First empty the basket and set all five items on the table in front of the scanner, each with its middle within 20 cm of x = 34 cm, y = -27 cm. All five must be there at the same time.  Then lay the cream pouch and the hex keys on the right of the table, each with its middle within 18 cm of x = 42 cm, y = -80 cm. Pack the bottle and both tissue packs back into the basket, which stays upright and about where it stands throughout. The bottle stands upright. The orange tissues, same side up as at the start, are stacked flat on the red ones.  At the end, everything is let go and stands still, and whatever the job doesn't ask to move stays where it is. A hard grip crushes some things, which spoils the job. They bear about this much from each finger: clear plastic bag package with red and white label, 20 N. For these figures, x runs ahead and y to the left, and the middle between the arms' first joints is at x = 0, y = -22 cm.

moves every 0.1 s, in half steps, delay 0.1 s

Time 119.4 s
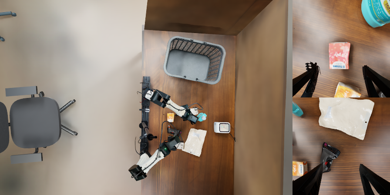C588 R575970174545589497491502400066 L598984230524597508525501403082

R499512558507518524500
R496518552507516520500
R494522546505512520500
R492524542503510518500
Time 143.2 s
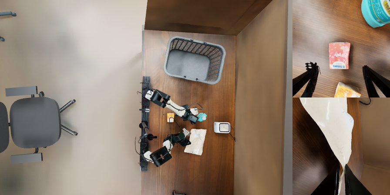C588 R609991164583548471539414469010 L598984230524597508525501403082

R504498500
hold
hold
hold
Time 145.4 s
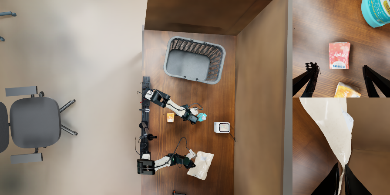C588 R612966120578546457532412465010 L598984230524597508525501403082

R525530433498498506500
R531526433498498504500
R533524432498500502500
R531530433
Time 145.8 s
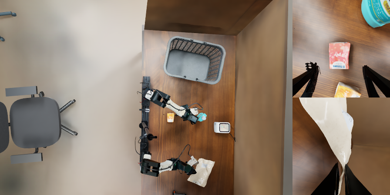C588 R615969106576545453530412464010 L598984230524597508525501403082

R529534433498498504500
R529536433498498504500
R529542437498498502500
R529548435498500502500
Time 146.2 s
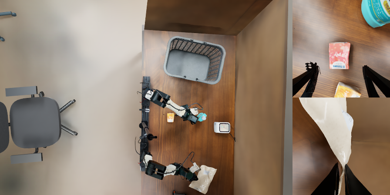C588 R619971093575543449527411464010 L598984230524597508525501403082

R527554437500500502500
R522566449
R518570463500496504500
R515572477500496504500
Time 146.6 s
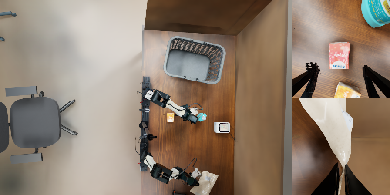C588 R622978081574541446525410465010 L598984230524597508525501403082

R511566485500496504500
R509558488502496504500
R508544494502496504500
R506542500502496504500
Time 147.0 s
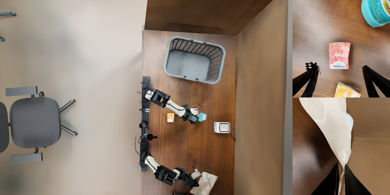C588 R623984079573541446525410465010 L598984230524597508525501403082

R504540506502496504500
R502544506502496506500
R502544506502496506500
R502544506502496504500
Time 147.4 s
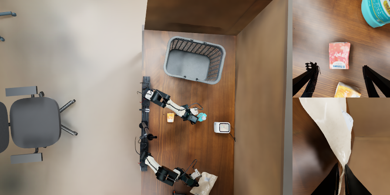C588 R623986078574541446525410465010 L598984230524597508525501403082

R502544506
R500544506502496506500
R498538508502496506500
R498532506502496506500
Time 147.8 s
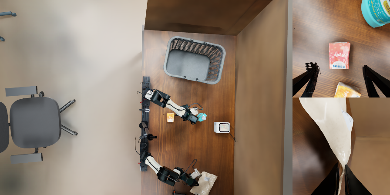C588 R624989078574541446525410465010 L598984230524597508525501403082

R498528506
R498530506502496504500
R498528506
R498530506502498506500
R496528508502498506500
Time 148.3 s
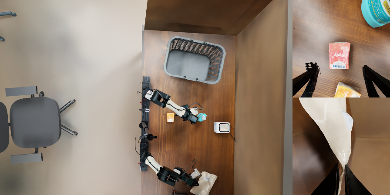C588 R624990078574541447525410465010 L598984230524597508525501403082

R498516506
R498508504
R500504504
R500504504
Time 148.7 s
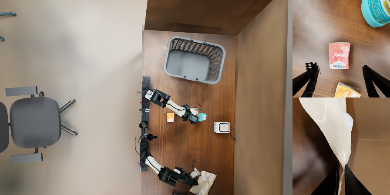C588 R624992078574543447527410465010 L598984230524597508525501403082

R498504502
R498502502
R498504502500500500507
R498510502500500500507
R496516500502500502515
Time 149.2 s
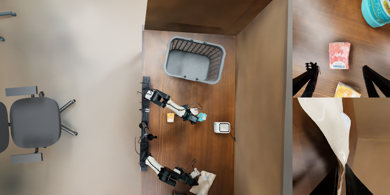C588 R624991078574541447525410466016 L598984230524597508525501403082

R494526502502500504511
R496524502502500502514
R496522502502500502510
R473516519502500504505
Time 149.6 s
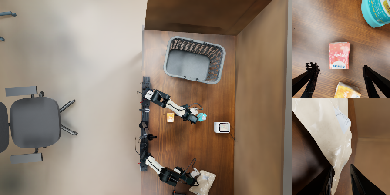C588 R624994078574542447526410465036 L598984230524597508525501403082

R450508536
R434462545
R440400545
R473374525498502494500
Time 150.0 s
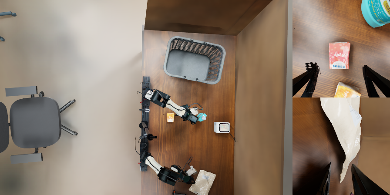C588 R615995083572547449531412463036 L598984230524597508525501403082

R502370506495502488500
R512398495498502492500
R520400491498502492500
R520414491496502490500
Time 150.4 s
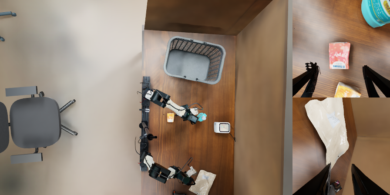C588 R613980085572547450531412463036 L598984230524597508525501403082

R514434491495504488500
R506462496498504492500
R502474498
R502474498
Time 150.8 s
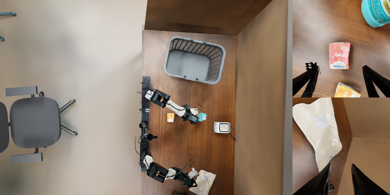C588 R615974084574544449529411465036 L598984230524597508525501403082

R504474498
R504474498498502494500
R504478498
R502488500
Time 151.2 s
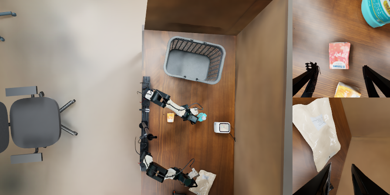C588 R615971084574543448527410465036 L598984230524597508525501403082

R500496500
hold
hold
L504528504
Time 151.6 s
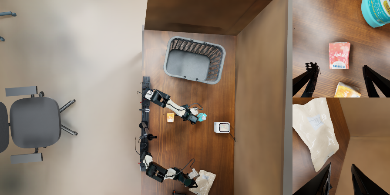C588 R615971084574542448527410465036 L598984230524597508525501403082

L508550508
L505568514502502504500
L495574518506504510500
L491564514506504510500
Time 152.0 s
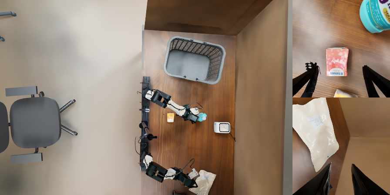C588 R615970084574542448526410465036 L601989230528596506526499403082

L488554511504504508500
L488550509504502508500
L486550509504502508500
L486548509504502508500
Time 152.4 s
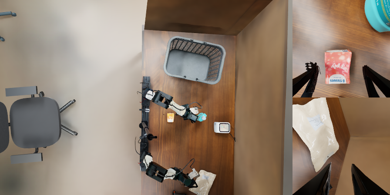C588 R615970084574542448526410465036 L601994230528596506525499403082

L486544509504502508500
L488544509504502508500
L486544509504500508500
L486542509504500508500
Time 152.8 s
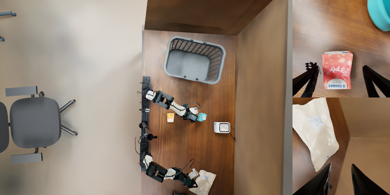C588 R615970084574542448526410465036 L601996230528596506525499403082

L486536509502500508494
L486530509502500508494
L486528509502500508488
L486526507502500508488
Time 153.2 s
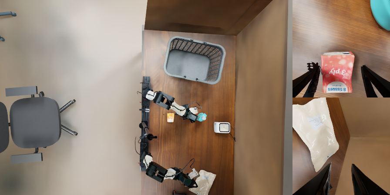C588 R615970084574542448526410465036 L601998230527596506525499403075

L486526507502502508488
L486526507502502508488
L488522507502502506488
L494512502502500504488
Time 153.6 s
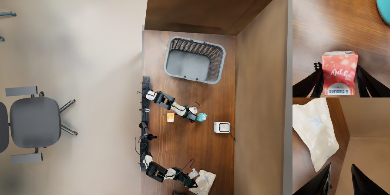C588 R615970084574542448526410465036 L600999231525597508525501403053

L496506500500500502488
L498504500500500500488
L498504500500500500488
L498504500500500500494
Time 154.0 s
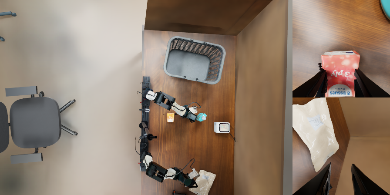C588 R615970084574542448526410465036 L600999231525597507525501403045

L498504500500500502494
L498502500500500502494
L498502500500500500504
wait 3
L498478500
L498452500
L502404504
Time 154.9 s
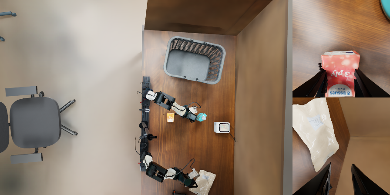C588 R615970084574542448526410465036 L598999232523597508524503403045

L510358506498498494500
L540364492491498480500
L550350504489496470500
L533348527495496478500
